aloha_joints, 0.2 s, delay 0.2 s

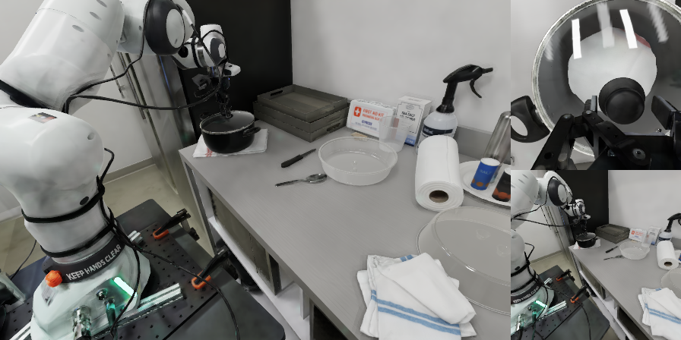R joints 26 54 10 -66 -10 119 57, 643 414 151, -2 2 -100, 34 94 1, 66. Camera 35 -474 540, 53 65 -55, 72 -69 -12
[0.449, 0.943, 0.182, -1.156, -0.174, 2.084, 0.995, 0.79]

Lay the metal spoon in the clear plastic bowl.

[0.430, 0.840, 0.186, -1.206, -0.166, 2.029, 0.989, 0.79]
